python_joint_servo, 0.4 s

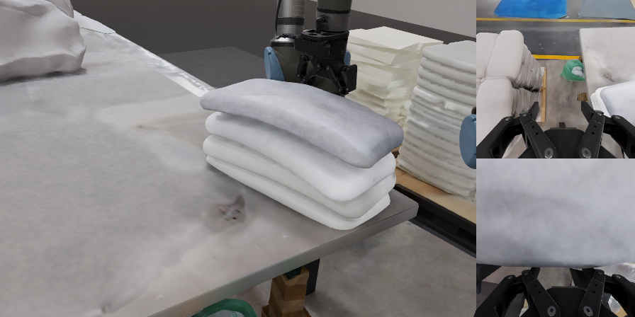R joints -29 -77 -122 -71 92 47, 292 -89 183, 0 0 -100, 23 -97 0, 88. L joints -45 -54 -110 -86 73 41, 373 418 413, 46 1 -89, 1 -100 -1, 88. Camera 1096 674 563, -53 -72 -45, -82 57 5
right.servo_j([-0.503, -1.338, -2.138, -1.242, 1.598, 0.828])
right.gripper.move(0.088)
left.servo_j([-0.790, -0.948, -1.915, -1.495, 1.275, 0.711])
left.gripper.move(0.088)

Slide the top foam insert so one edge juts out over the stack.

right.servo_j([-0.549, -1.398, -2.090, -1.230, 1.597, 0.782])
